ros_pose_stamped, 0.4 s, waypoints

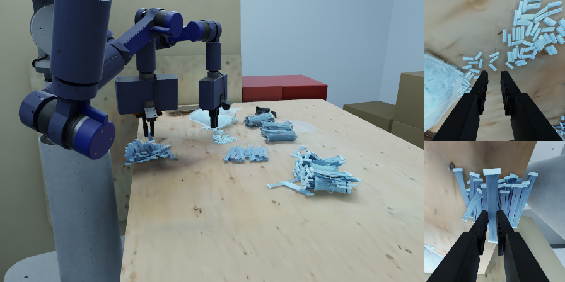R 185 -8 70, 1 14 -99, -100 4 0, 9. L 417 101 36, 1 0 -100, -65 -76 0, 15. Camera -4 -915 365, 36 87 -33, 93 -38 0
right_pose: {position: {x: 0.1851, y: -0.0079, z: 0.0703}, orientation: {x: -0.691, y: 0.720, z: 0.050, w: 0.052}}
right_gripper: {position: 0.0093}
left_pose: {position: {x: 0.4173, y: 0.1008, z: 0.0355}, orientation: {x: 0.938, y: -0.347, z: 0.004, w: 0.001}}
left_gripper: {position: 0.0146}

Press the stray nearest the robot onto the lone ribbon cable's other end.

right_pose: {position: {x: 0.1753, y: -0.0066, z: 0.0626}, orientation: {x: -0.692, y: 0.721, z: 0.024, w: 0.021}}
right_gripper: {position: 0.0035}
left_pose: {position: {x: 0.4166, y: 0.1011, z: 0.0336}, orientation: {x: 0.938, y: -0.347, z: 0.004, w: 0.001}}
left_gripper: {position: 0.0139}
